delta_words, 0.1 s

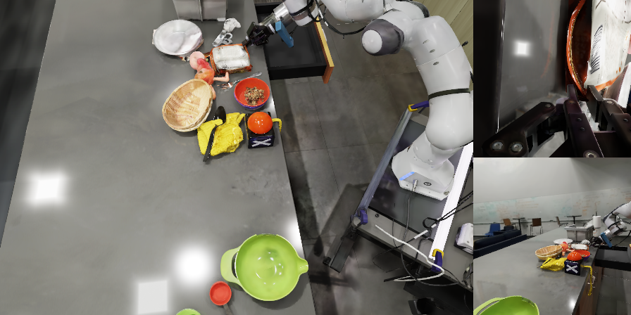R 36 1003 1064, -80 54 -26, -52 -84 -16, 13. Camera 1033, 0 89 45, 100 0 0

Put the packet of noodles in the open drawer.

R right 9 up 18 away 2 close 13
